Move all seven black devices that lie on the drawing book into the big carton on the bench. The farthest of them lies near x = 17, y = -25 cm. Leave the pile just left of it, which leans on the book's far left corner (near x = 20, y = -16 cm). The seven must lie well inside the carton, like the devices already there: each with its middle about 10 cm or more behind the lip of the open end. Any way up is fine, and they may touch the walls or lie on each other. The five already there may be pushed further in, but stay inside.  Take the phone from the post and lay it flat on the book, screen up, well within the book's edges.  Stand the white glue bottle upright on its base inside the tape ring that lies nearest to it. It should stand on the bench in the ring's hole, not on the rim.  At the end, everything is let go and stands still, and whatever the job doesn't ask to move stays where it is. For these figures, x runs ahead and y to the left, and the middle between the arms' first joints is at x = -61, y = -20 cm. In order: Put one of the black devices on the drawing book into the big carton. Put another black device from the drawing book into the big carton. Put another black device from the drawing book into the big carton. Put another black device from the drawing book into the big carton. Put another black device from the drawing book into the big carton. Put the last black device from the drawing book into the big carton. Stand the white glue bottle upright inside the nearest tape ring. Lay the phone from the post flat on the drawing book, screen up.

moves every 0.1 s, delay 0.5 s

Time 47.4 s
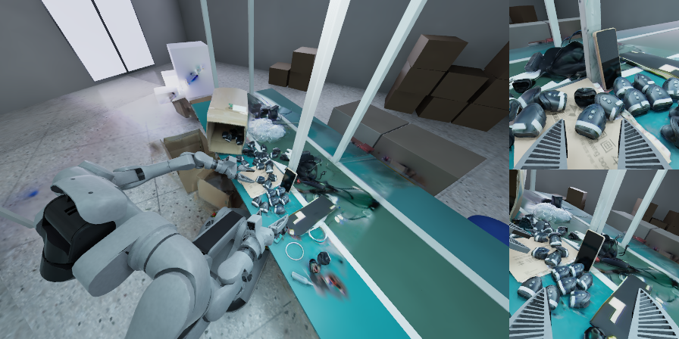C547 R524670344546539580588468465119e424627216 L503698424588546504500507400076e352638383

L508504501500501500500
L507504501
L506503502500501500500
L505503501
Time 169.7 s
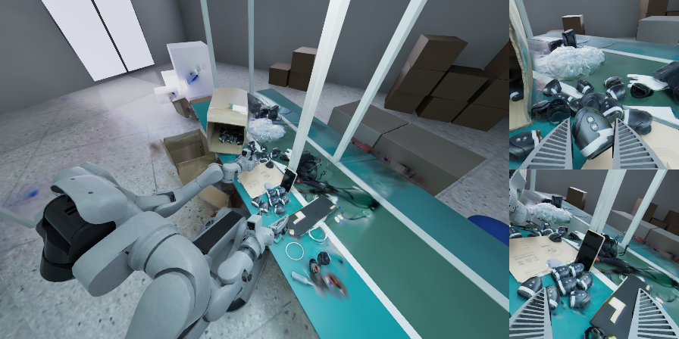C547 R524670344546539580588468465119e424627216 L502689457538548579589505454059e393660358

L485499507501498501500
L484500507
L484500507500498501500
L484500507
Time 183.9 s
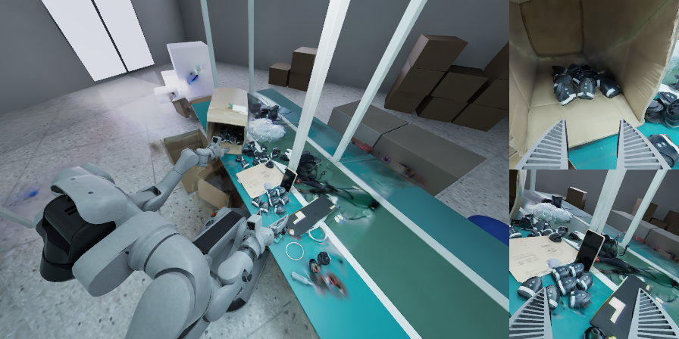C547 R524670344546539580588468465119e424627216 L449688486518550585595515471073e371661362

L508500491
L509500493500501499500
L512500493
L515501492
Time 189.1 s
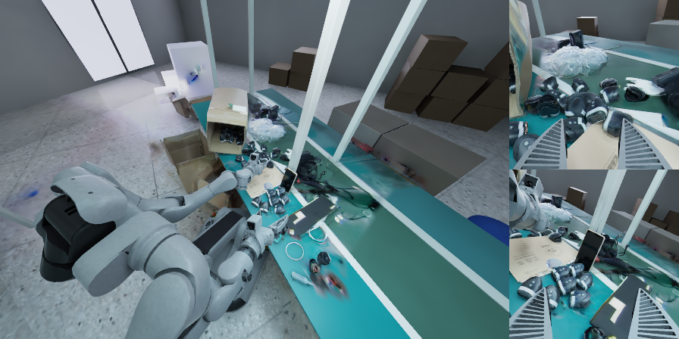C547 R524670344546539580588468465119e424627216 L512690451530547583594503465077e408657351

L507498497
L506498497
L505499497
L506499498500500499500e501497505
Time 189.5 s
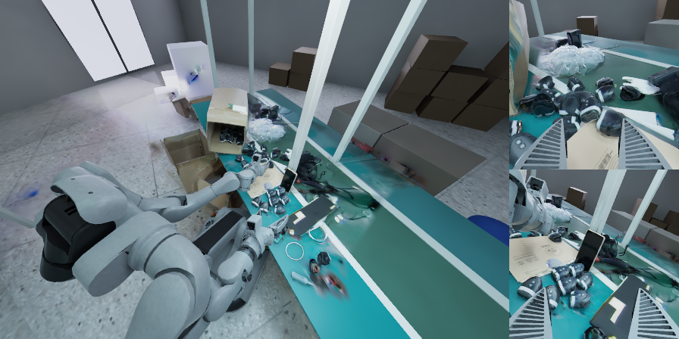C547 R524670344546539580588468465119e424627216 L516690449530547583594502465077e410656352

L505499498e500498506
L502500500
L503500499
L505500498
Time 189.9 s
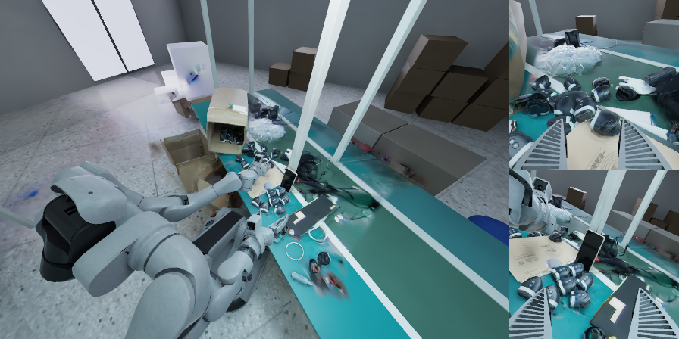C547 R524670344546539580588468465119e424627216 L518690448530547583594502465077e412654352

L506500497
L505500496500500498500
L505499497
L505501497
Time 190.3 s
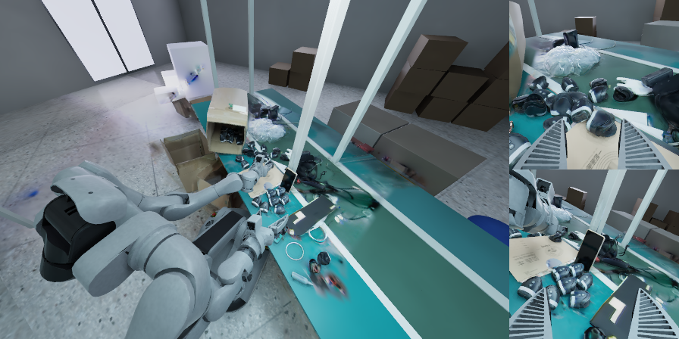C547 R524670344546539580588468465119e424627216 L520690448530547583594502465077e413654353

L506501496
L505499497
L502499499
Le500498505
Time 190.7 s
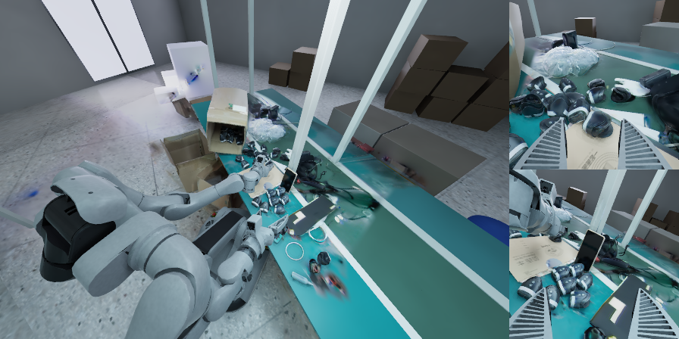C547 R524670344546539580588468465119e424627216 L522690447531546583594501465077e414653353

hold
L499499502
hold
hold
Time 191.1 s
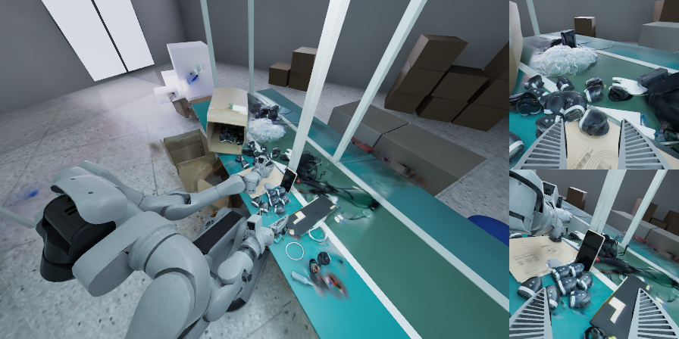C547 R524670344546539580588468465119e424627216 L523690446531546583594500465077e414652353

hold
hold
hold
hold
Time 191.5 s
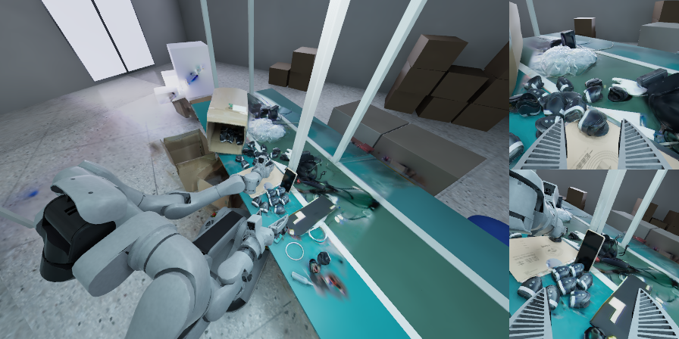C547 R524670344546539580588468465119e424627216 L523690446531546583594500465077e414652354

L501505503
L503509507500502500500
L505510510
L503510511500502500500
L504510510500503500500
L503510511
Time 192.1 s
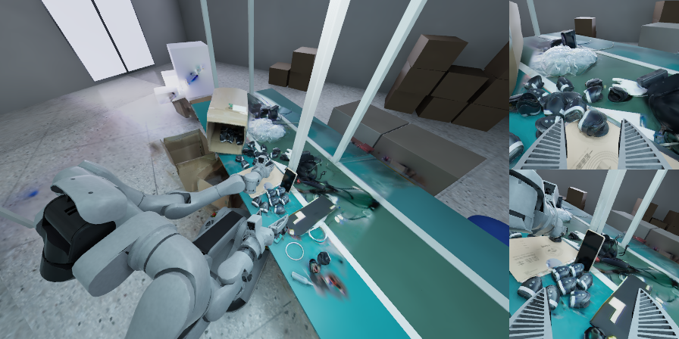C547 R524670344546539580588468465119e424627216 L523690446531546583594500465077e414652354

L503510511500502500500
L505510511500503500500e499493515
L503507508e499494513
L501505511
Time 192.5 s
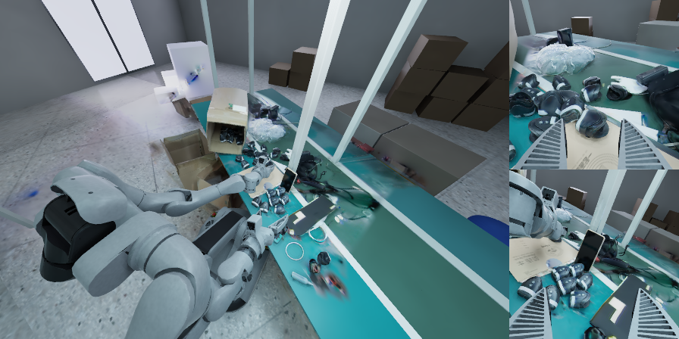C547 R524670344546539580588468465119e424627216 L525694449534546582592500462077e414651357

L504508509500502500500
L505510509
L503508509
L504508508
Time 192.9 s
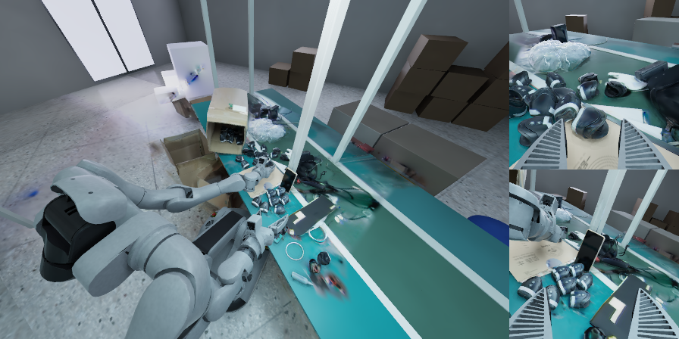C547 R524670344546539580588468465119e424627216 L527699453536547581591500459077e414649361

L506509507
L505507506e507487510
L504501502500501500495e502492508
L499497504501500500495
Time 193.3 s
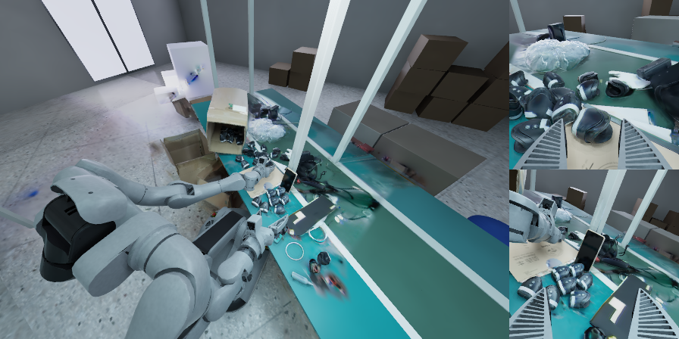C547 R524670344546539580588468465119e424627216 L528702457537546580591501457077e415646364

L499499502501500500494
L500500500500500500494
L500500500500500500494
L500500500500500500494
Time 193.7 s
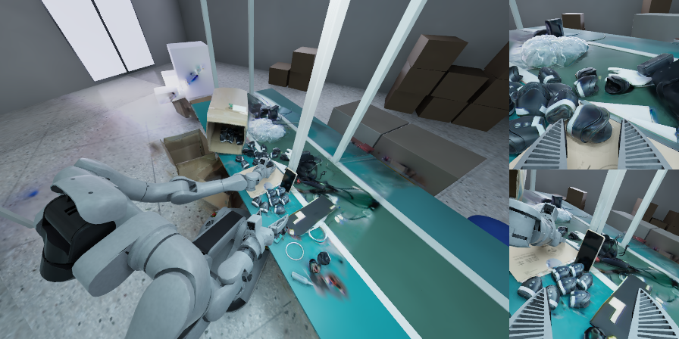C547 R524670344546539580588468465119e424627216 L529706459538547580590500457076e418642367

L500501500500500500494
L500500500500500500494
L500500500500500500494
L501499500500500500494
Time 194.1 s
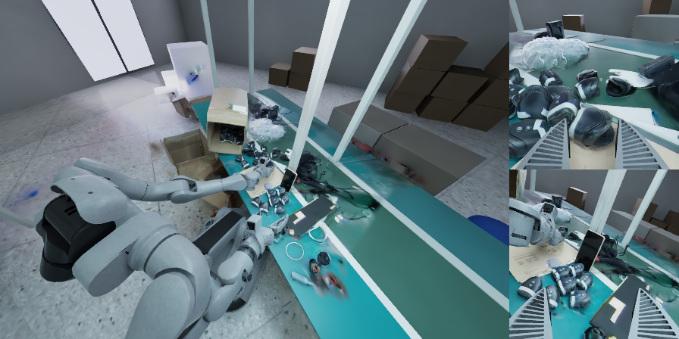C547 R524670344546539580588468465119e424627216 L529705459538546580590500457067e418641368

L500500500500500500494
L500500500500500500494
L500500500500500500494
L500500500500500500495
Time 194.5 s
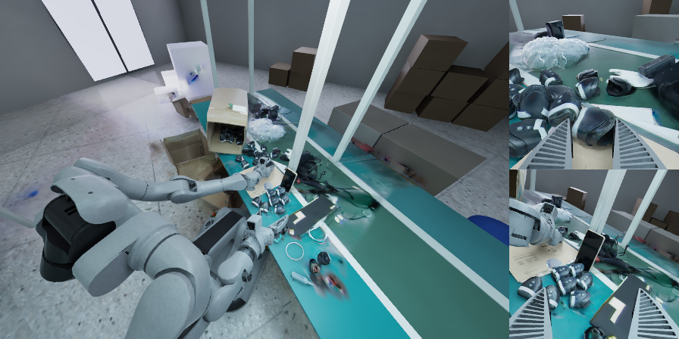C547 R524670344546539580588468465119e424627216 L529706459538546580590501457058e418641368

L500500500500500500495
L498501494500498500507
L495501489500496500500
L495501485500496500500
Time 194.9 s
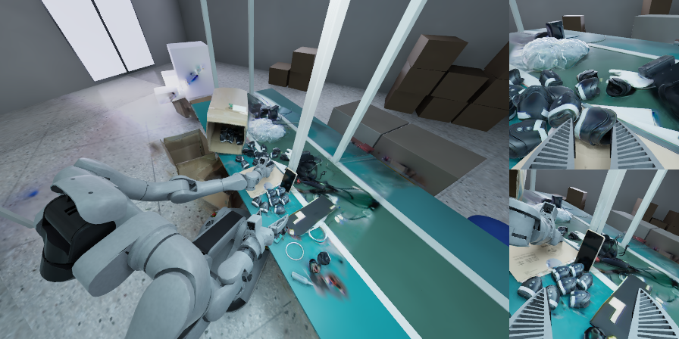C547 R524670344546539580588468465119e424627216 L529705460538546580590501457052e418641368

L496501487500497500500
L497500488500496500500
L496500488500495500500
L497500488500495500500
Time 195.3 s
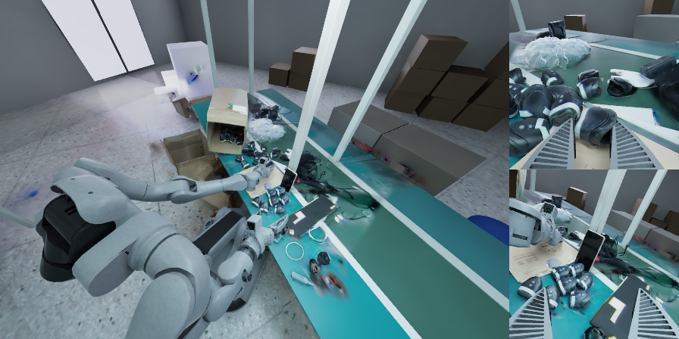C547 R524670344546539580588468465119e424627216 L528705459536546581591501459051e418642367

L498500492501496500500e508493499
L499499493501496500500e509491500
L497498496500496500500
L498498494500496500500
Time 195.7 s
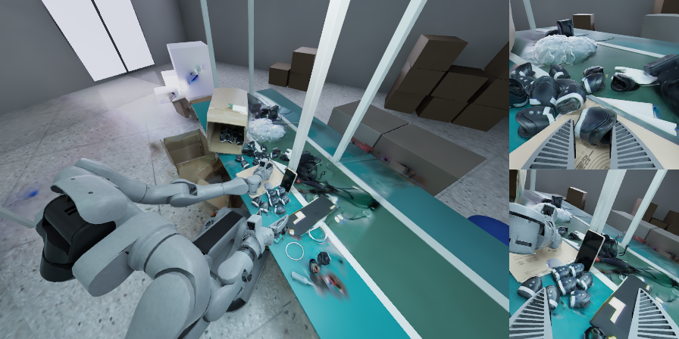C547 R524670344546539580588468465119e424627216 L526706454531547583594500465051e420643364

L499499497500498500540
L501498499500499500540
L500499500500500500525
L500498501500500499506
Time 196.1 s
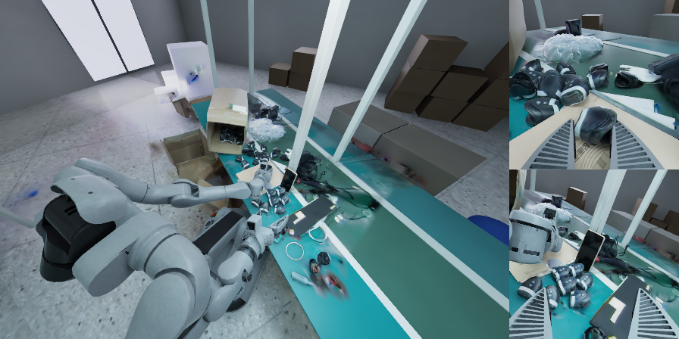C547 R524670344546539580588468465119e424627216 L525706450526546585596501471051e423641362

L499500501
L499503500
L499502499
L501498500
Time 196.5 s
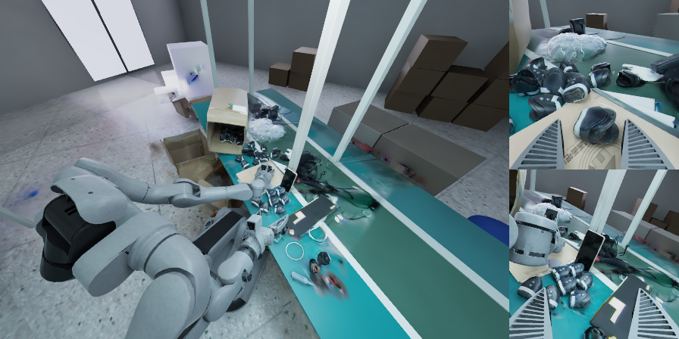C547 R524670344546539580588468465119e424627216 L524706449523547585596501473088e425639361

L500493499501506500500
L499490498501513501500
L495496498501517501500
L493503500501519502500
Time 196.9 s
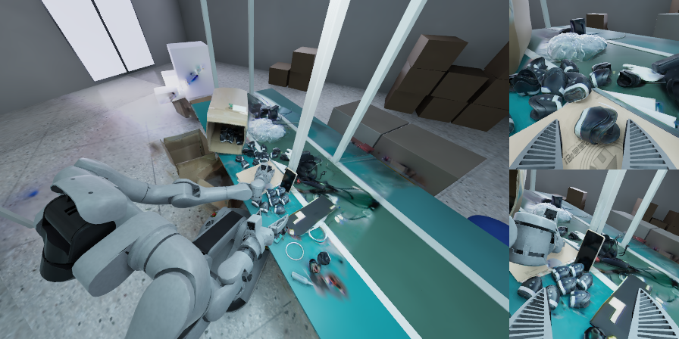C547 R524670344546539580588468465119e424627216 L524706449523547585596501473091e424640361

L493504501501520502500
L494503502501520502500
L494503502501520502500
L494502502501520502500
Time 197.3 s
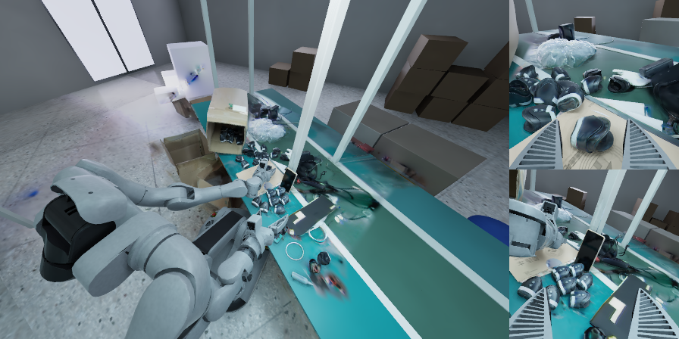C547 R524670344546539580588468465119e424627216 L526702449534545582592500462091e414647363

L494501503502519502500
L495499505502519502500
L496499505502520501500
L495498506502520501500
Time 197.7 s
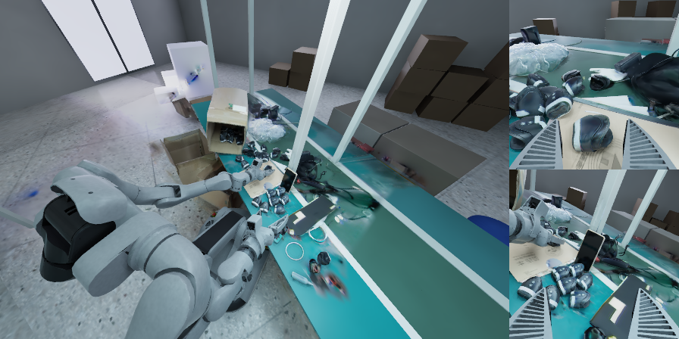C547 R524670344546539580588468465119e424627216 L526702448556545569577502437091e395653370

L495498507502519501496
L496496508502519501500
L496496508503519501500
L496495509503519501500e507478517
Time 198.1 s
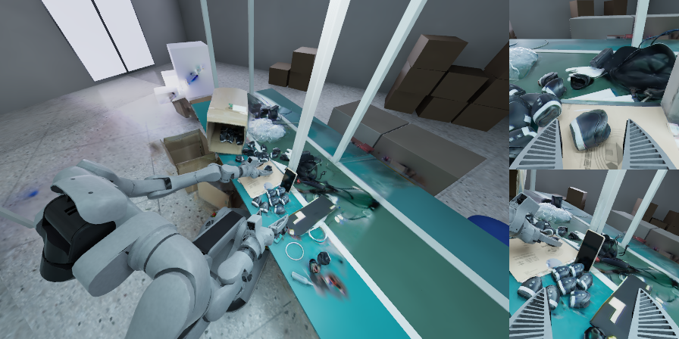C547 R524670344546539580588468465119e424627216 L525703448573546551556503417091e382648379

L497495507502518500500
L500494505502516500500
L502494504502509500500
L503493505
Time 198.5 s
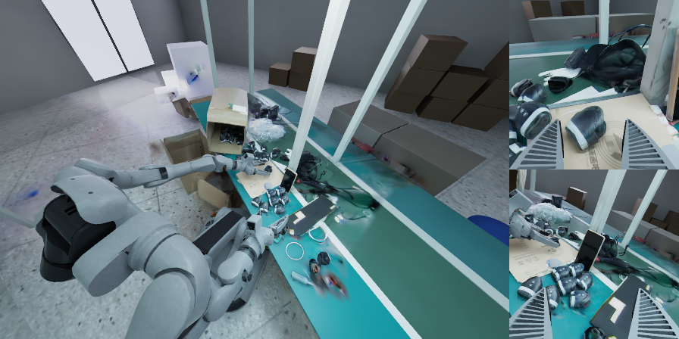C547 R524670344546539580588468465119e424627216 L524703447584546527529504404087e378639388

L502498500
L501500498
L501499498
L501499498
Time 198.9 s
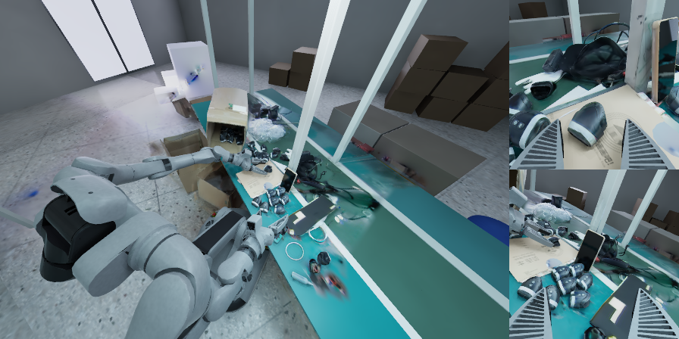C547 R524670344546539580588468465119e424627216 L523703448588547508506506400087e382632393

hold
hold
hold
L502502500500498500495
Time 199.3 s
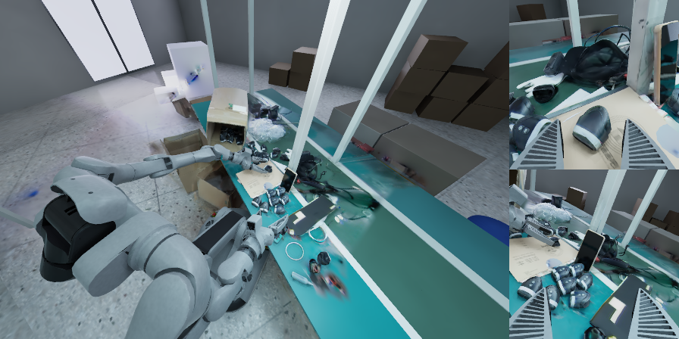C547 R524670344546539580588468465119e424627216 L523702449588546507505507400087e384631394

L503504501500496500495
L502507500499495500500
L503506500499496500500
L503505499499496500500
L503504500499495500500
L503505500499495500500
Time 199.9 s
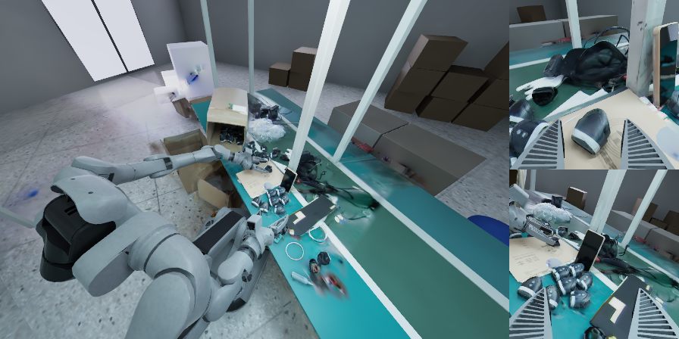C547 R524670344546539580588468465119e424627216 L524702449588546509506508400084e384631394

L503505499499496500500
L504505499498496500500
L503504499498497500500
L503504499499496499500
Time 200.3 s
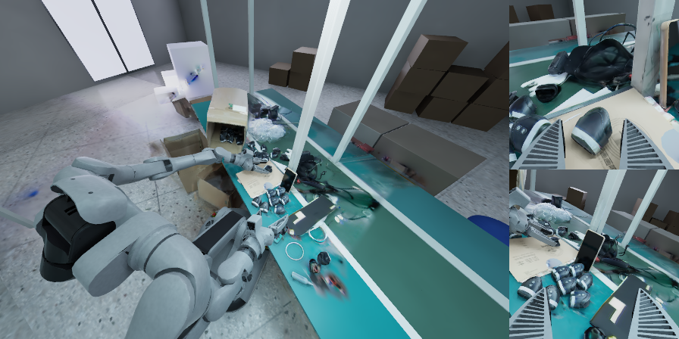C547 R524670344546539580588468465119e424627216 L525703450588546514511508401083e383633393

L502504500499495499500
L502506498499496500500
L501504499499498500495
L501502499499499500495
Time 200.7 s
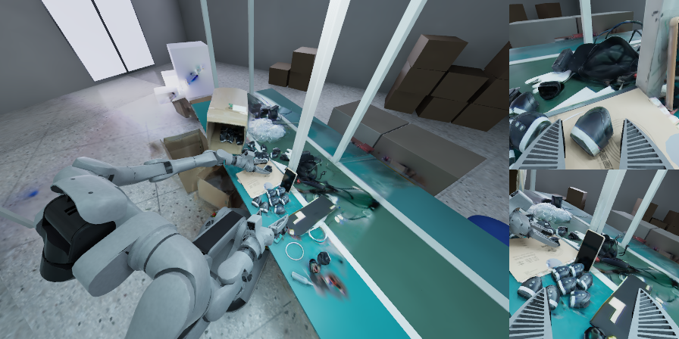C547 R524670344546539580588468465119e424627216 L527705450587547518516508402083e383635391

L500501500499499500494
L499501501499499500494
L499501501499499500494
L499502500499499500494
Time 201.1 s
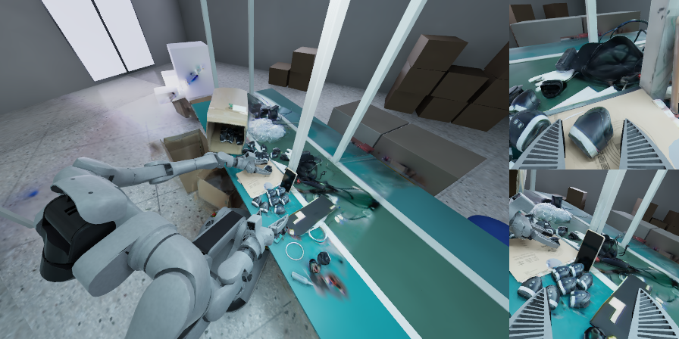C547 R524670344546539580588468465119e424627216 L528706450586546522521508403081e384637390

L500501500499500500494
L500500500499500500494
L500500500500500500494
L501499500500500500494
